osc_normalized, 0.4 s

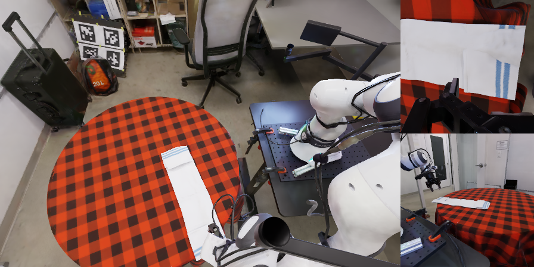R 473 352 96, 18 -27 -95, -26 91 -31, 87. Camera 528 390 896, -4 -53 -84, -100 8 0

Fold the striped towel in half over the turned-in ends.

[-0.005, 0.029, -0.146, -0.401, -0.123, -0.001, -1.00]
